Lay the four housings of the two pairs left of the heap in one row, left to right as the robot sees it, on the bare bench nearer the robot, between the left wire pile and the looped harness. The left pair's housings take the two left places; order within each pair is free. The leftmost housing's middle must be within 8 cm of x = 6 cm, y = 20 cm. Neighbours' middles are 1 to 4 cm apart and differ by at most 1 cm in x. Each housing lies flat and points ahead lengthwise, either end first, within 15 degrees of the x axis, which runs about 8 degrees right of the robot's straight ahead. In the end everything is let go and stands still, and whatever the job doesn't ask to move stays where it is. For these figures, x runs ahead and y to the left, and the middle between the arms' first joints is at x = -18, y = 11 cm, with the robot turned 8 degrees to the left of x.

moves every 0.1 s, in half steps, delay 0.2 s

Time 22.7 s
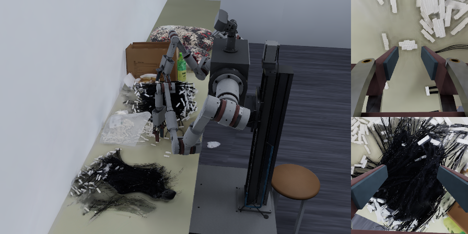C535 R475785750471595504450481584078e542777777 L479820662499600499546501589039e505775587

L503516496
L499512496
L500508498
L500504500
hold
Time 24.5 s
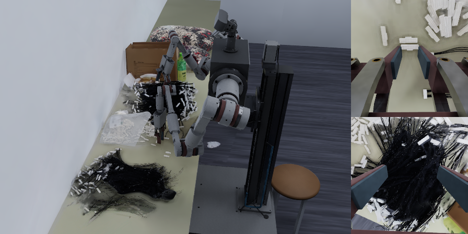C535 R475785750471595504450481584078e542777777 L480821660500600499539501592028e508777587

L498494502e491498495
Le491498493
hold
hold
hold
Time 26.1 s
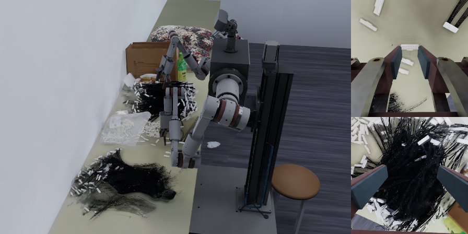C535 R475785750471595504450481584078e542777777 L491817643500600500600500500028e505782571

L503532490500528498500
L497520492500514500500
L497512494e533514506
L502506500500500500514e540514515
L504502501500498498512
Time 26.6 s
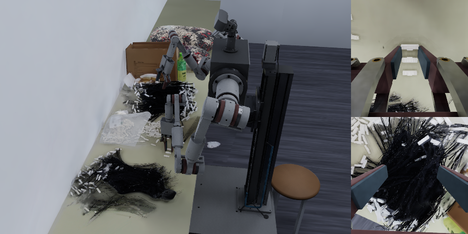C535 R475785750471595504450481584078e542777777 L492823640499600500596501473028e509785567

L502500500500500498509
hold
hold
hold
L500488500
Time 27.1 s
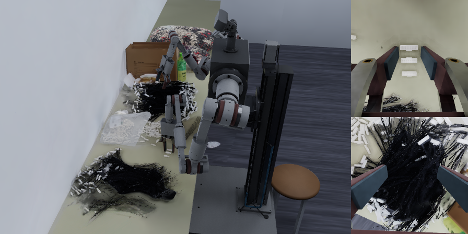C535 R475785750471595504450481584078e542777777 L492824640500600500596500474038e513786569

L500478500
L493464511500488500500
L486454520500478500500e517490552
L477460539500454500500e524484572
L469472557500430500500
L466484563500422500500
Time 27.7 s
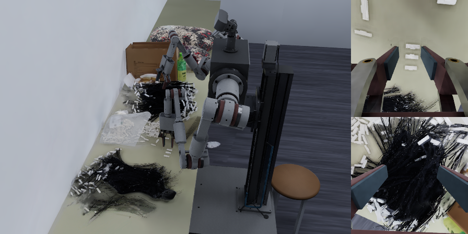C535 R475785750471595504450481584078e542777777 L489815644500600499600500494038e513783577

L464496563500416500500
L463504557500416500500
L457506554500416502500
L466514535498422502500
L476520517498428500500
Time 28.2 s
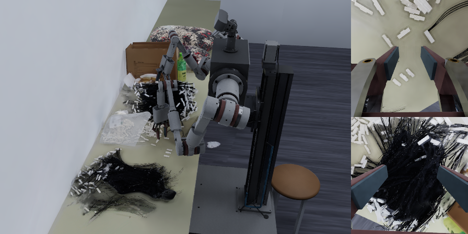C535 R475785750471595504450481584078e542777777 L479814660500600500572500569038e509776588

L489522506500448500500
L495520495500470500500
L501514494500486500500
L501508496
L500504498e487496492
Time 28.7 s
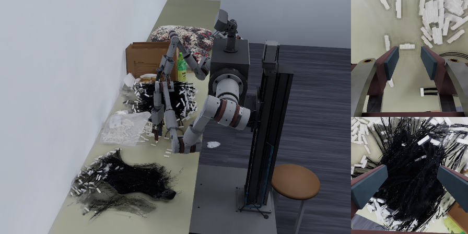C535 R475785750471595504450481584078e542777777 L477819662500600500538501593038e505774589

Le485496494
hold
hold
hold
hold
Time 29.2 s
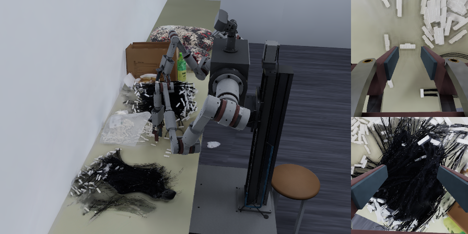C535 R475785750471595504450481584078e542777777 L477819662499600500538501593038e504774587

hold
L500508500
L500514498
L499516496
L499518494
L499514494
L499510496
L500506498500502498485
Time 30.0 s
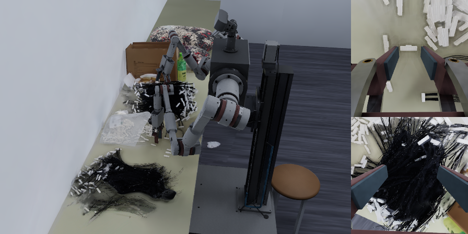C535 R475785750471595504450481584078e542777777 L476823661499600500537500593038e504775586

L500502500500502498485
L500500500500500500489
hold
hold
hold
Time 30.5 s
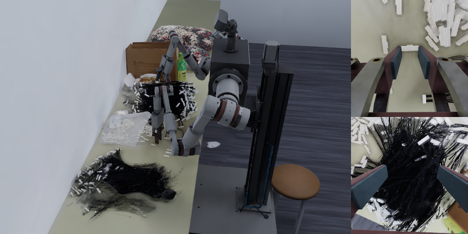C535 R475785750471595504450481584078e542777777 L476824661500600500538500592028e504775586

L500492500500500500506
L500484500
L500474502
L500466502
L500478502
L500494502e490494497
Le489496495
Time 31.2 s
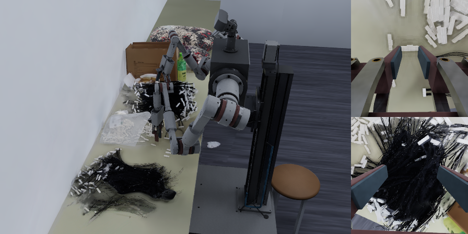C535 R475785750471595504450481584078e542777777 L476818661500600500538500592028e503774587

hold
hold
hold
L507496495500512500500
L515492490500522500500
L528488482500546500500
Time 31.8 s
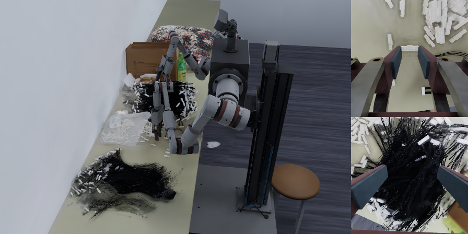C535 R475785750471595504450481584078e542777777 L477818661500600500541500591028e501774585

L539484475500568500500
L543486472500578502500
L545490472500584502500
L542502468500586500500e553538491
L546514470500584498500
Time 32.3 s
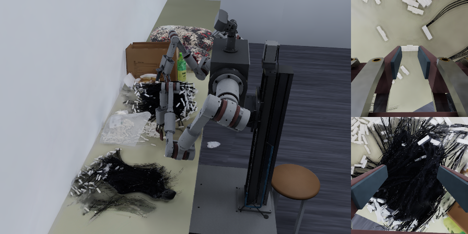C535 R475785750471595504450481584078e542777777 L487814654499600499588501548028e500776580

L537526477500578498500
L524534481500572500500
L510532485500550500500
L503530490500528498500
L499520492500514500500
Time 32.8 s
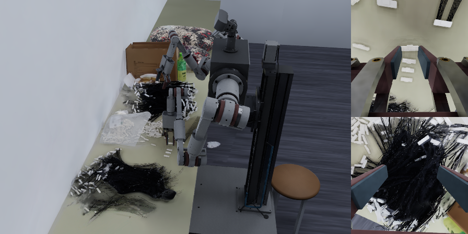C535 R475785750471595504450481584078e542777777 L494820648499600500598501480028e512783576

L499512494e522510499
L502506498500500500514e525508507
L502502502500500498512
L500500502500500498509
hold
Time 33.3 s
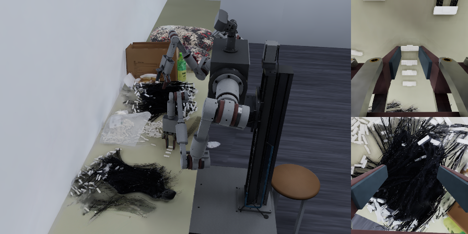C535 R475785750471595504450481584078e542777777 L494824647499600500597500474038e515785574

hold
hold
L500490500
L500478500
L497456490
L493438481
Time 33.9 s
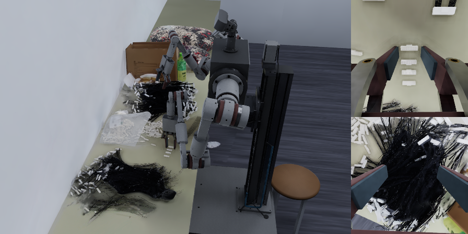C535 R475785750471595504450481584078e542777777 L494822647500600499597500474039e515785576

L490434469e498494512
L487436459e495496507
L489452465
L490468471
L496484484
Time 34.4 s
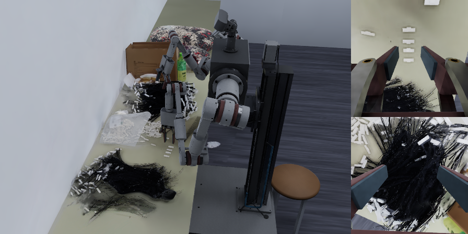C535 R475785750471595504450481584078e542777777 L492806638500600499597500474039e513783578

L498496498
hold
hold
hold
hold
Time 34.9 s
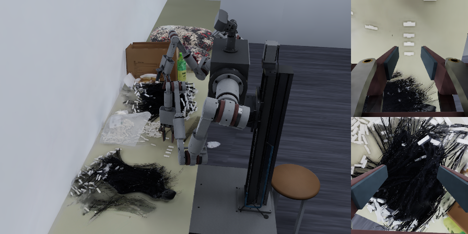C535 R475785750471595504450481584078e542777777 L491803636500600499597500474039e512783578

hold
hold
hold
hold
hold
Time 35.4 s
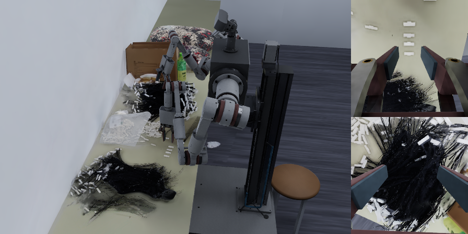C535 R475785750471595504450481584078e542777777 L491803636500600499597500474039e512783578

hold
hold
hold
hold
hold
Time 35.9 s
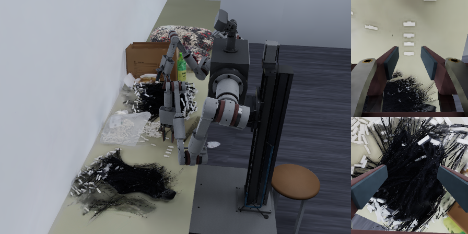C535 R475785750471595504450481584078e542777777 L491803636500600499597500474039e512783578

done
